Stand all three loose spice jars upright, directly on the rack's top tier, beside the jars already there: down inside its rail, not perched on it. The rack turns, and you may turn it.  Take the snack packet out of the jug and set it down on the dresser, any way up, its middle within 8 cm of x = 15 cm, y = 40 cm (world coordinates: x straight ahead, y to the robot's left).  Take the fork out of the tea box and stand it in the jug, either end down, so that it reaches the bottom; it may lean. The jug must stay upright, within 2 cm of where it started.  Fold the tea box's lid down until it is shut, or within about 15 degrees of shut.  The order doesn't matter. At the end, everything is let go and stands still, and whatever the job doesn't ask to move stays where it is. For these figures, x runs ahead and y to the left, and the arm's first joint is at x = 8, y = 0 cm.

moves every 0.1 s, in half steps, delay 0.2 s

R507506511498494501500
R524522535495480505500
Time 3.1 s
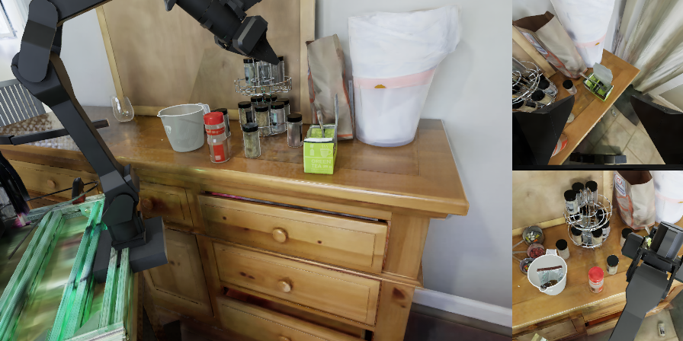C527 R504523410569568526533503406086

R544546571490462509500
R559568600487446512500
R562588620485436512500
R556602628487432512500
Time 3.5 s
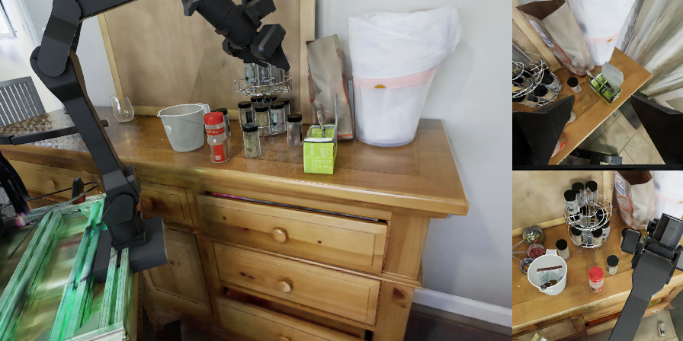C527 R510529420560572534549501413086

R545608625492434508500
R532602607496442507500
R517584585499454504500
R508552552501472502500
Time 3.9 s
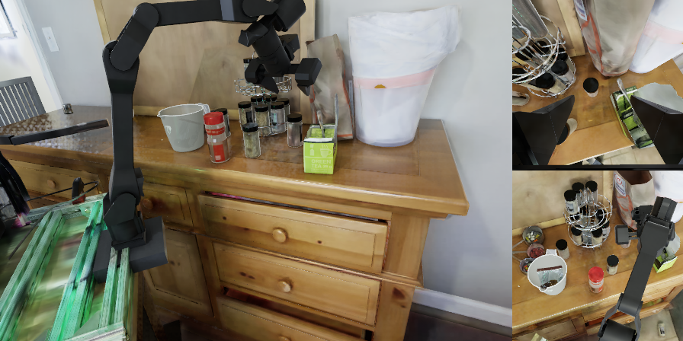C527 R520548442537579549579501439086

R506520521500488500500
R503502503
hold
hold
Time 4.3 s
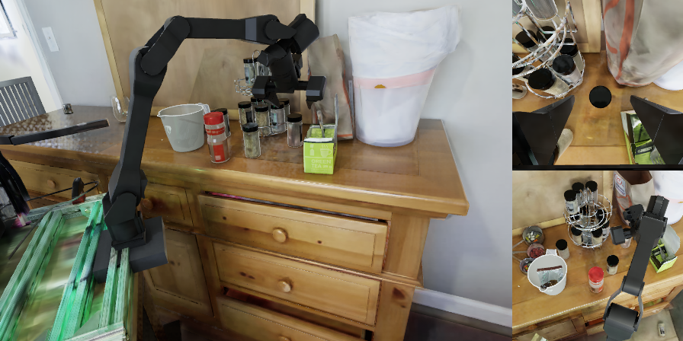C527 R522560453523580556591503458086

hold
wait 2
R501506504500500500478
R502514506500500500478
R502518506500500500493
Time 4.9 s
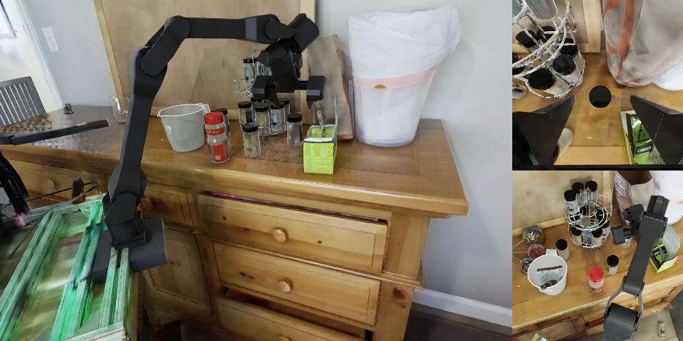C527 R522560453523580556591503458086

R502518506500500500510
R502514506
R502514506
R502512506
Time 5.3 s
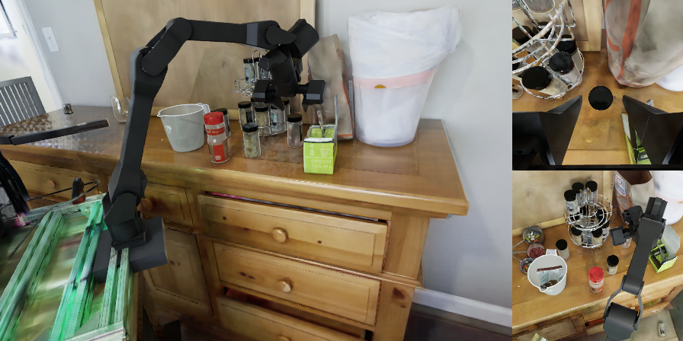C527 R522563454523580556591503459063

R501512504
R499510504
R501510504
R501510504
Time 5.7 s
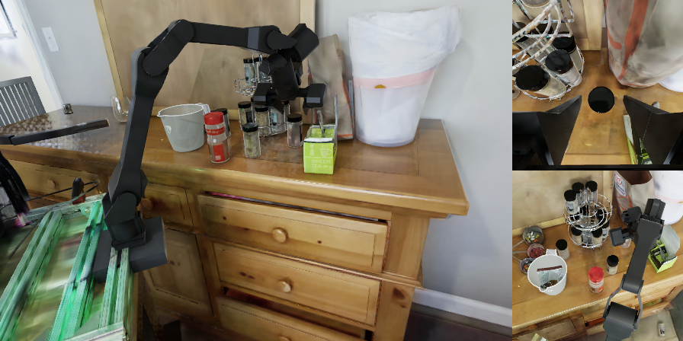C527 R522565455523580556591503459064

R501510502
R501508502
R501510502
R499508504
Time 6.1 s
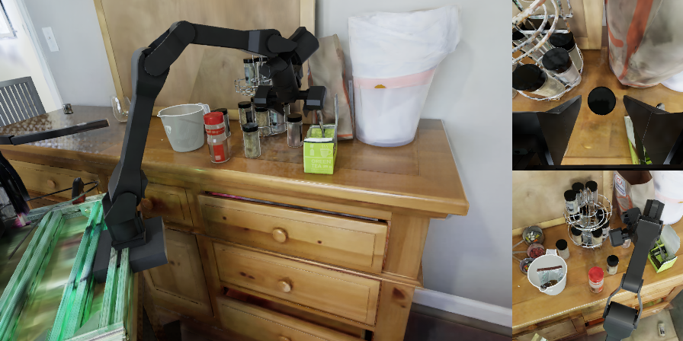C527 R522567456523580556591503459064

R501508504
R501508504
R502510501
R501510502
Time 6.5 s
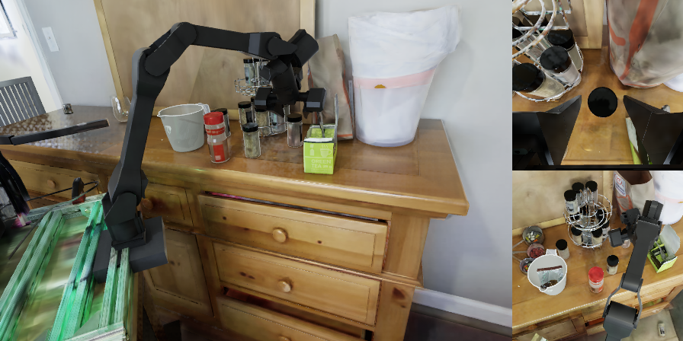C527 R522568456523580556591503459064

R501506502
hold
hold
hold
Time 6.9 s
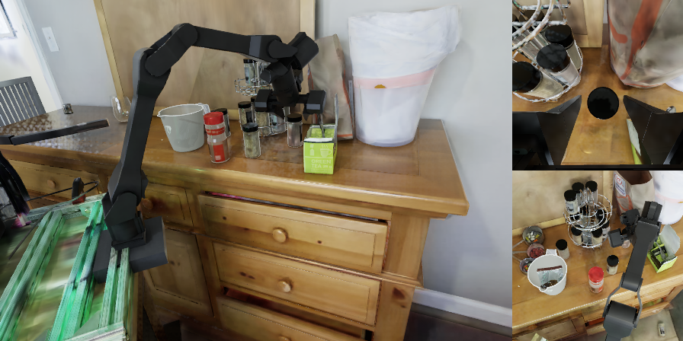C527 R523570457523580556591503459064

R500500500500500500495
R500502500500500500495
R500500500500500500491
R500500500500500500491
R500498500500500500491
R500500500500500500491
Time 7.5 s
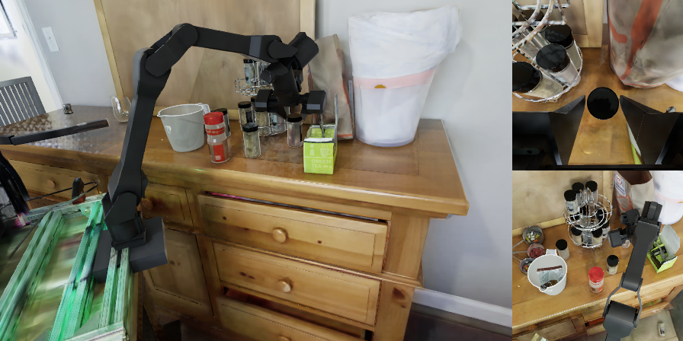C527 R523570457523580556591503459050

R500500500500500500491
R500502500500500500495
R498500501500500500491
R500500500500500500495
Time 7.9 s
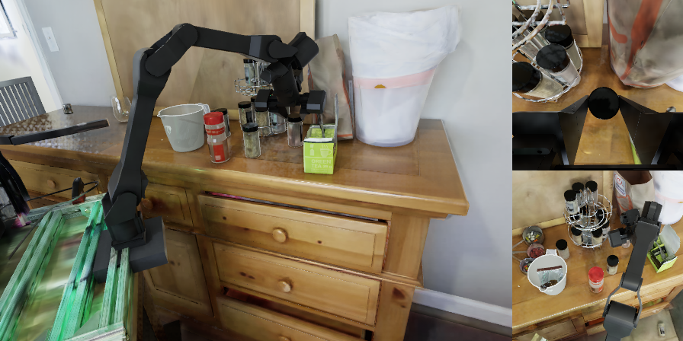C527 R523570457523580556591503459042

R500500500500500500495
R500498500500500500495
R500502500500500500506
hold
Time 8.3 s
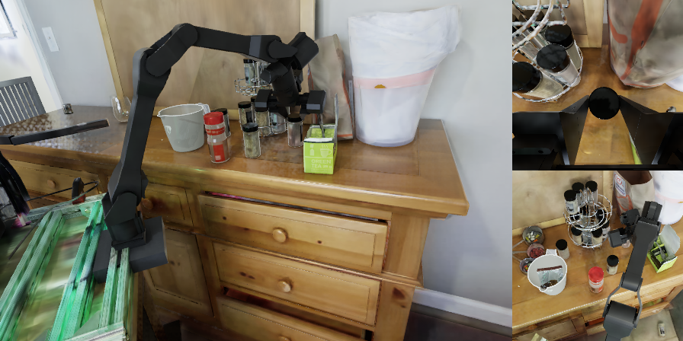C527 R523570457523580556591503459041

hold
hold
R501480502502502499500
R496428509507504496500
R486362518514506492500
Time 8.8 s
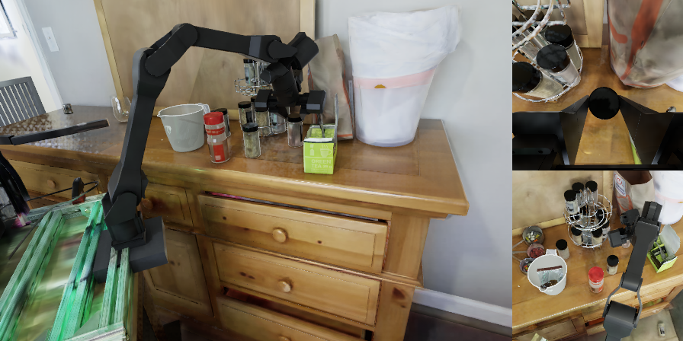C527 R523569457523580556591503459041

R469318517520506490500
R455314508522506490500
R448344500519504493500
R462400496511504495500
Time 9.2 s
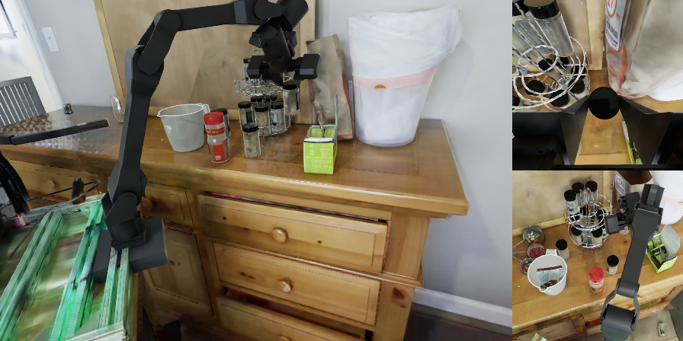C527 R520547460528574561590502456041

R482458497
R498494499
hold
hold
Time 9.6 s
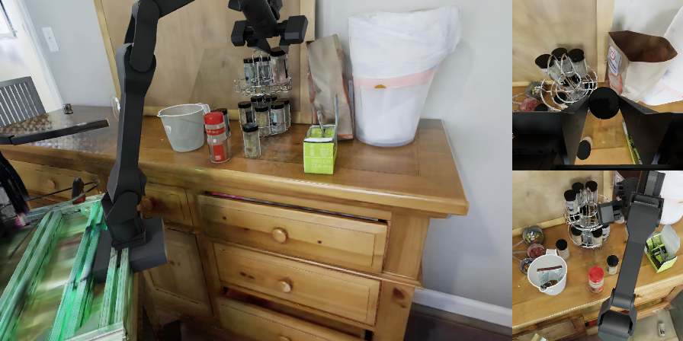C527 R513524459533567566588503453041

hold
R487500528502496499500
R465500582504492499500
R456498595504492499500
R472500555
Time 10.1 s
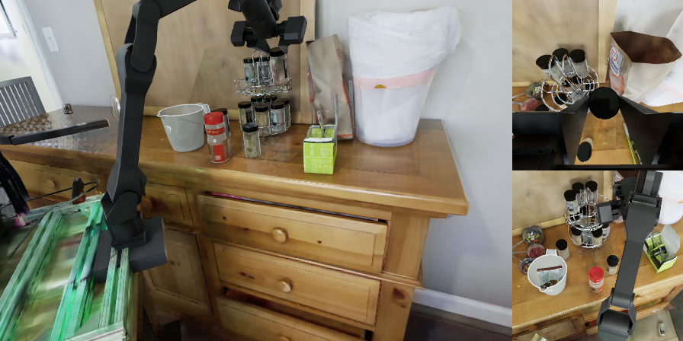C527 R512525463532567567589503455041

R495498512
R503498497
hold
hold
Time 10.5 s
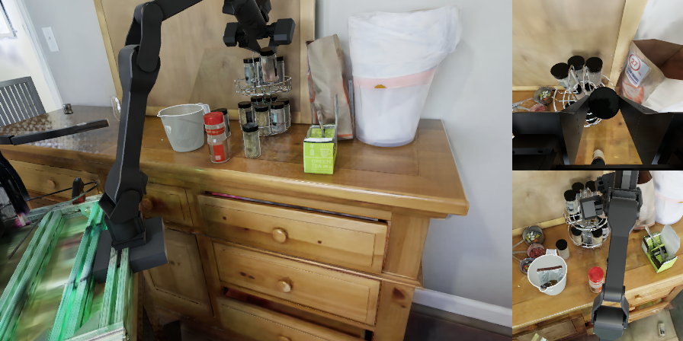C527 R507525473530566569590503457041

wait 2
R501506502498500501500
R499512504496500501500
R501514504496500501500
R501514504496500501500
R501514502497500503500
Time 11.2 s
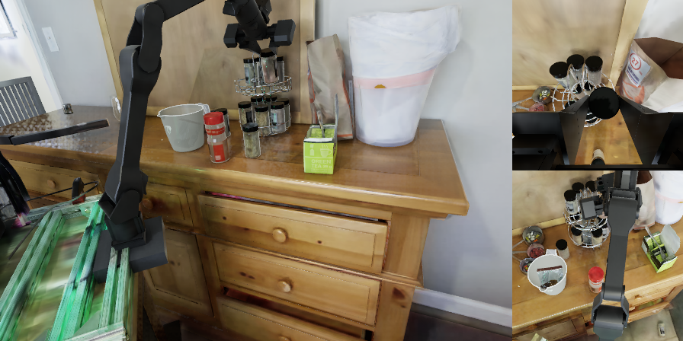C527 R507526474530567568590503457041

R501512502497500503500
R502510501
R501510504496500501500
R501510504
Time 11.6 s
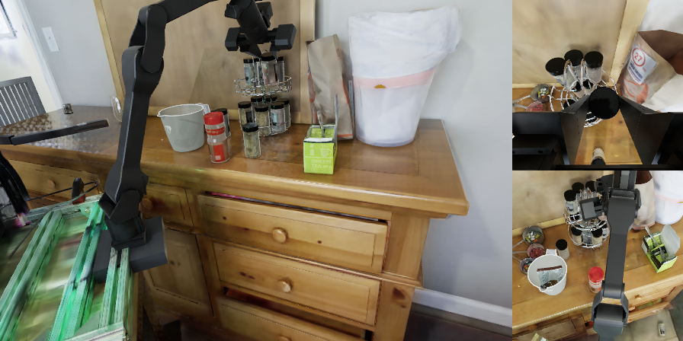C527 R507529474529569566590503457041

R501508502
R500506500
R501508502496500501500
R501506502
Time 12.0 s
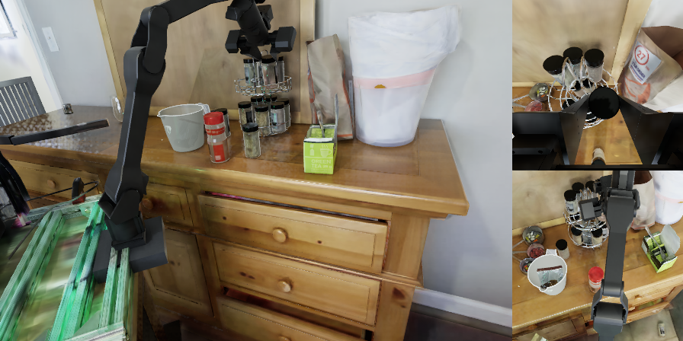C527 R507530475529570565590503457041

R501506502
R502508501497500503500
R501508502
R501508502
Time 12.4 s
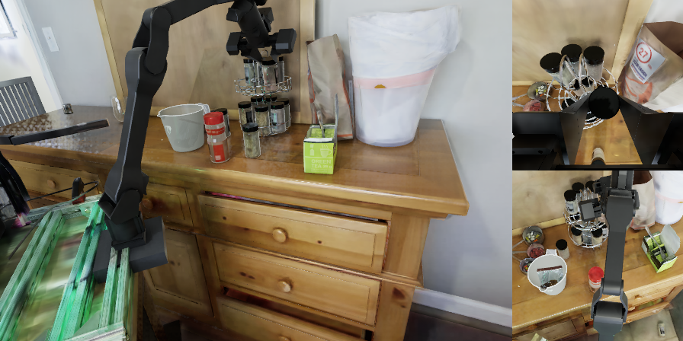C527 R508532475528572564590503457041

R501508502498500501500
R501504502
hold
hold
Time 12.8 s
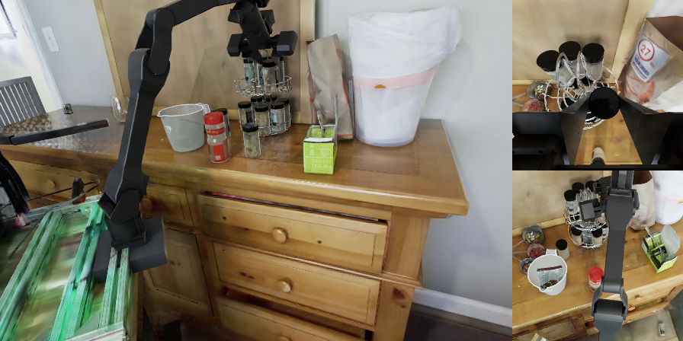C527 R508533475528573563590503457041

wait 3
R500500500498500501514
R502502499498500501513
R500502500500500500507
hold
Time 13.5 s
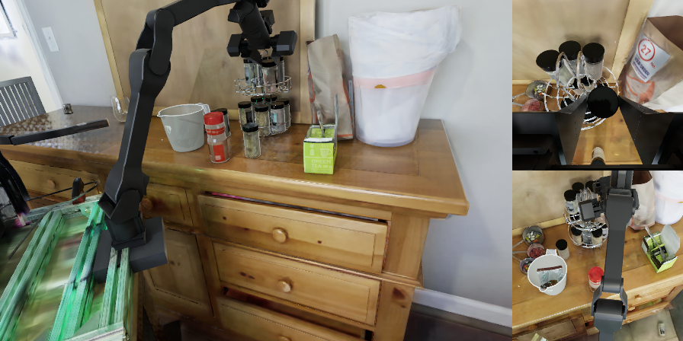C527 R508533476528573562590503457052

hold
hold
hold
hold
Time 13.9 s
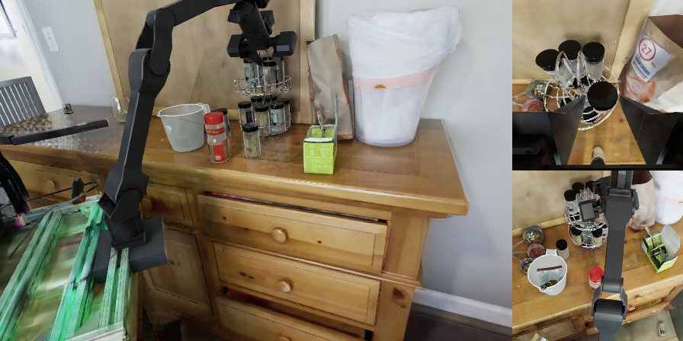C527 R508534476528573562590503457053

R496492493
R492482486
R491476482501500498500
R493476481
R492478479503500497500
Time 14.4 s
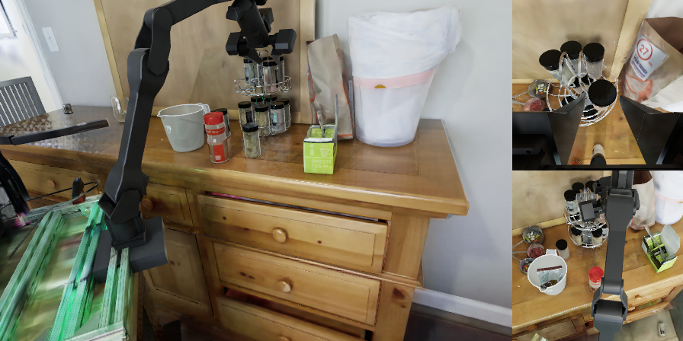C527 R507531474528573562590503457053

R492478479
R493482483
R495490491
hold
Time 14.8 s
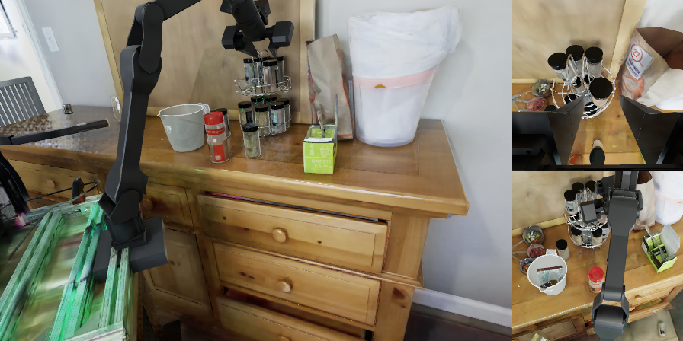C527 R505527470529571564590502457053

hold
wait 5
R497504503501502502500
R482510511500508506500
R467514517495514514500
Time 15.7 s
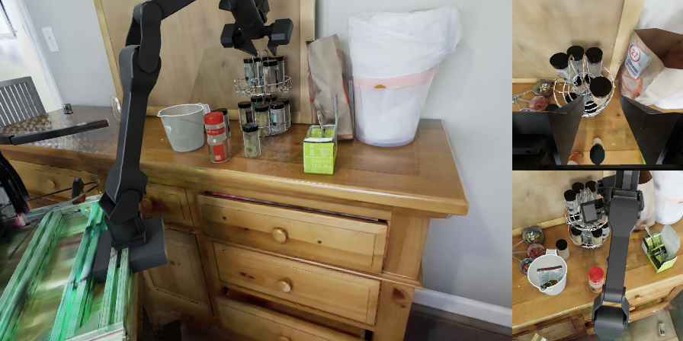C527 R505526469529571564590502457053

R453518523493522519500
R442522524493528521500
R432526525491530521500
R431524521493532519500
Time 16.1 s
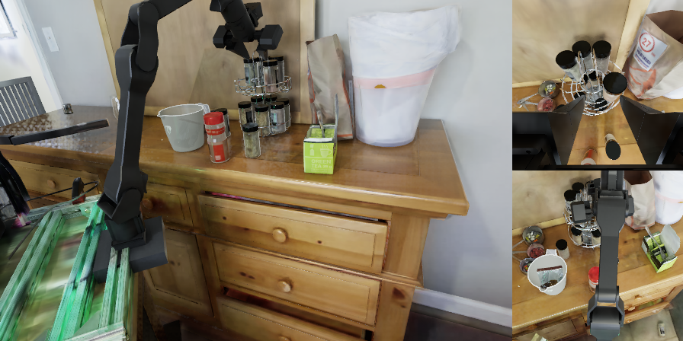C527 R497529473529576558585508447053

R432522517492534517500
R437516513493532512500
R446512507494526508500
R460510505497520505500
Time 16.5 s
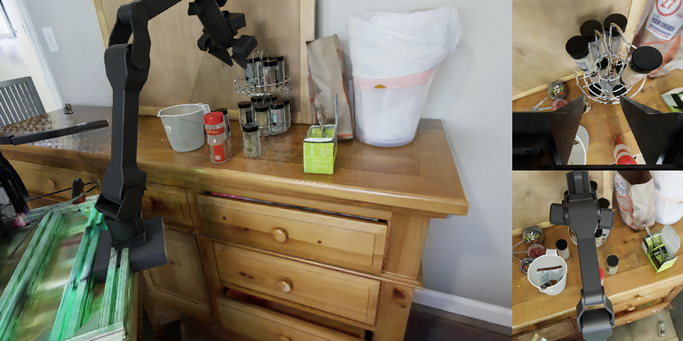C527 R483534477531583546569514429053

R478506502499512502500
R492502500501506502500
hold
hold
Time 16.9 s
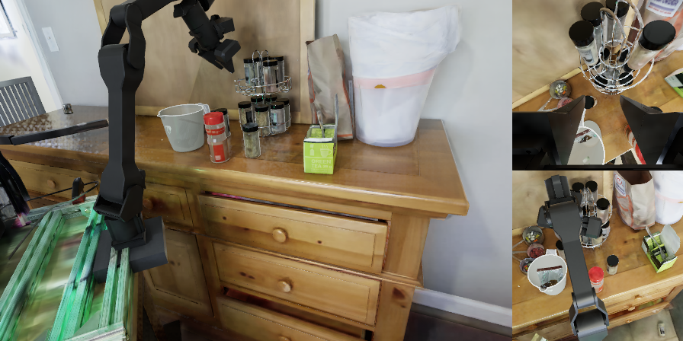C527 R476535478534585540560514421053

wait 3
R496514507496504501500
R482550526489514505500
R466588543481524507500
R454608546477530506500
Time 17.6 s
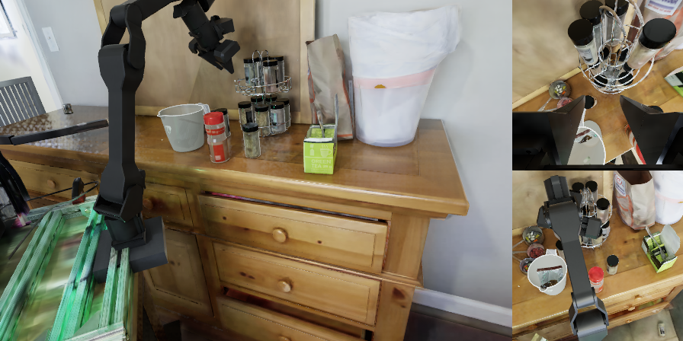C527 R475537479534586538558513419053

R454600537480528501500
R469566523487520499500
R486528510496508499500
R500504500
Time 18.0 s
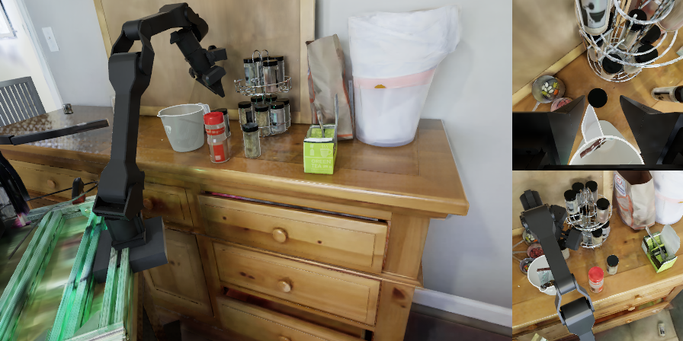C527 R466556487538591519542502409053

hold
hold
hold
hold
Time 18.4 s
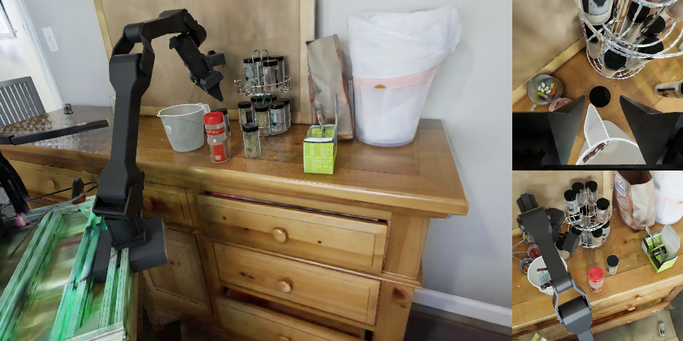C527 R466558487538591517540501408053

R501508502500500500511
R501516504500500500511
R503520503500500500505
R502518501
R501514502
R501512502
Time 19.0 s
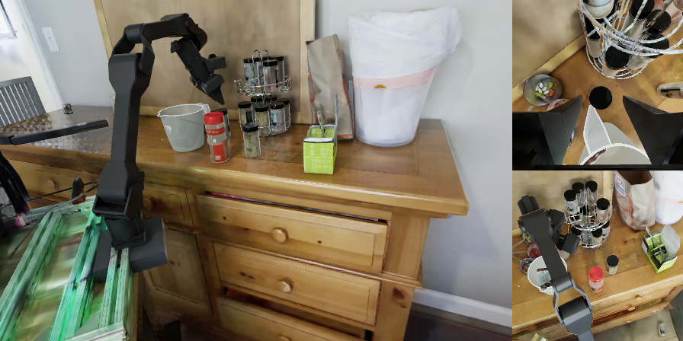C527 R466561488538591517540501408063

R502512499
R501510502
R501510502
R501510502
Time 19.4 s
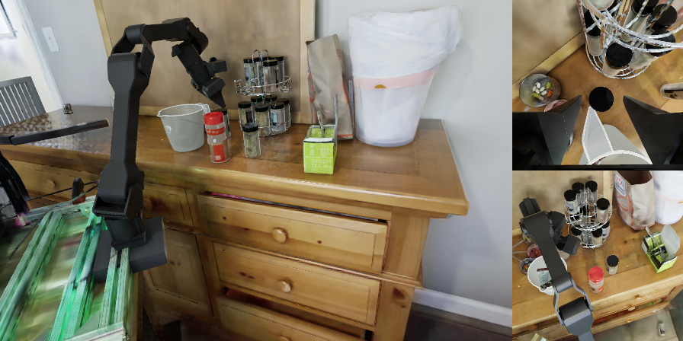C527 R466563488539591518540501408064

R502508499
R501508502
R501508502
R500508500
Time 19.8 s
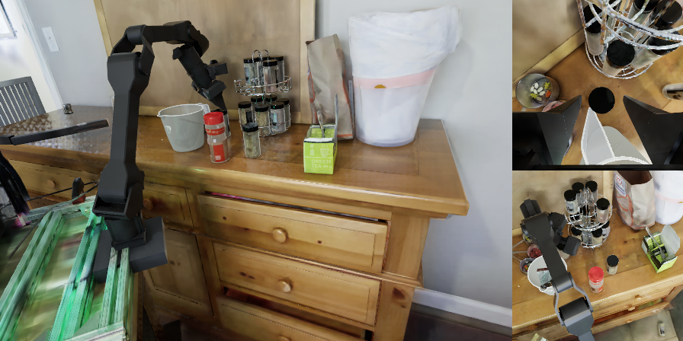C527 R467565488539591518540501408064

R500510500
R501508502
R501508502
R501510502
